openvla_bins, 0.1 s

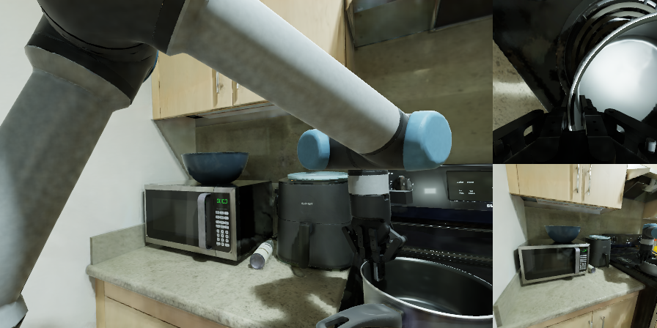R 262 216 491, 5 100 -3, 49 -5 -87, 12. Camera 308, -3 -100 0

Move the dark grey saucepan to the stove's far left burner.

128 128 128 128 128 128 1
